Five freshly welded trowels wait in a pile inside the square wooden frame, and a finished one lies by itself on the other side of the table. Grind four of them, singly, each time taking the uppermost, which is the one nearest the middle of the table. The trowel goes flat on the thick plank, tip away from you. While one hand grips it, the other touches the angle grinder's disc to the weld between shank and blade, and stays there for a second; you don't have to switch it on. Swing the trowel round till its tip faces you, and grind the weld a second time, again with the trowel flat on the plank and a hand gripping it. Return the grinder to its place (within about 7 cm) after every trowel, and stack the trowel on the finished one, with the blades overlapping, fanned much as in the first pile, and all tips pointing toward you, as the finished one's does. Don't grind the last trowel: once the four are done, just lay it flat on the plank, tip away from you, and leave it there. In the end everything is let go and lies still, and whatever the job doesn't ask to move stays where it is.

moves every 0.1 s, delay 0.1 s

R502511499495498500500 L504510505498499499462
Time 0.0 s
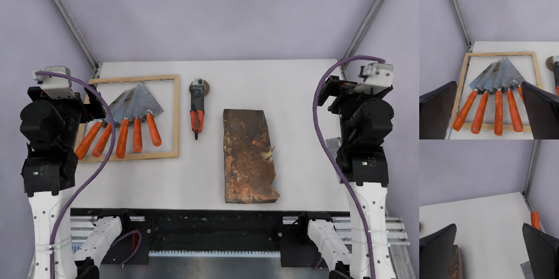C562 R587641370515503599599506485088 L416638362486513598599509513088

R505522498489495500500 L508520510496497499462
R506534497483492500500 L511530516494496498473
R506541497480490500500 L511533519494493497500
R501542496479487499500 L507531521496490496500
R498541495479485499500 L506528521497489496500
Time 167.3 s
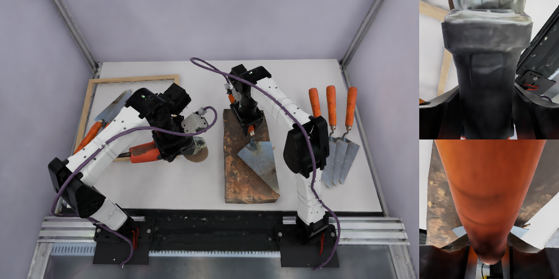C562 R533714374497600503593502537025 L470693344515599505544498410055

R495491511501528505490 L553500505501495499490
R494497509501524505490 L553501503501495500490
R493501506501518505490 L552501503501495500490
R493504505502512505490 L549501502501496500490
R494504503501508505490 L537500502501496500490
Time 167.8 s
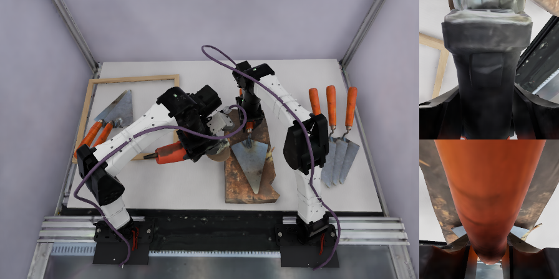C562 R533716378497600504600503509025 L489694345517598505546496412055

R495498502501505504490 L528503502501497502490
R495494501501503504490 L522504502500497503490
R495494500501502504490 L521504502500498503490
R495494500501501504490 L521505502501499503490
R495494500501501504490 L516504500
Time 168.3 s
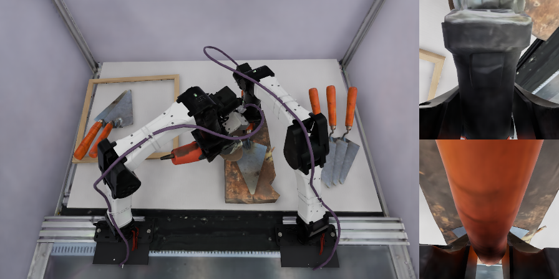C562 R533718378497600504600503504025 L499696345516599504549495413055

R495494500501501504490 L511503500501500503490
R495494500501501504490 L508503501500500503490
R496494500501501504490 L507504502500500504490
R495494500501501503490 L507506502500500504490
R495494500501500503490 L506508501500500505490
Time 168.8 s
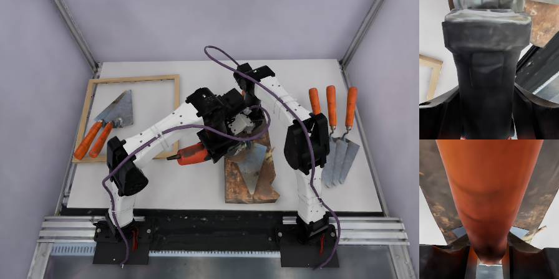C562 R533718378496600504600503503025 L502699345515599503549495413055

R495495500 L504505500500500504490
R497495501 L504502500501500503490
R497495501 L503498499
R498495501 L503497499
R498495501 L503497500
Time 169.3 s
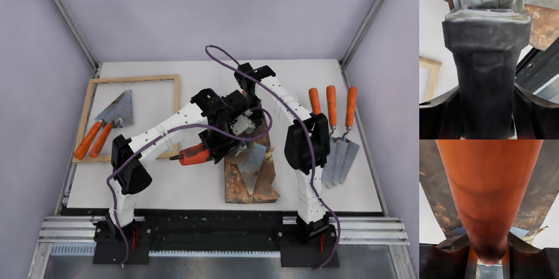C562 R533718378495600504600505502025 L503701346512599501550495414055

R499495501 L503497500
R499496501 L503497499
R500496501
R501497501 L498501498
R502497501 L497502499
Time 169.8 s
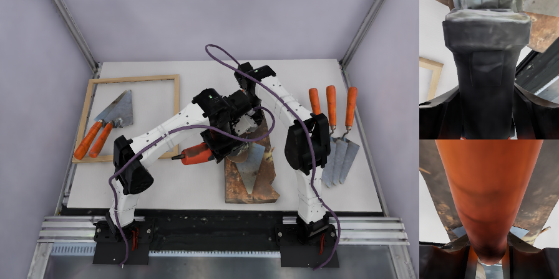C562 R532717378493600504600507503025 L504700346513599503550496413055

R503498501 L497501500
R503498501 L498501501
R502498501
R502498501
R502498501
R502498502
R502499502
